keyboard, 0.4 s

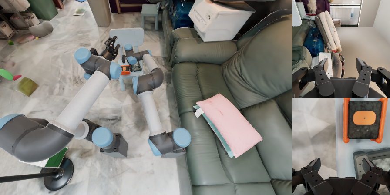R -165 1095 983, 0 100 0, -7 0 100, 85. L -186 540 701, 43 -11 90, -2 -99 -11, 58. Camera 1494, 0 87 49, 100 0 0

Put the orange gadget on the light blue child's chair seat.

esc
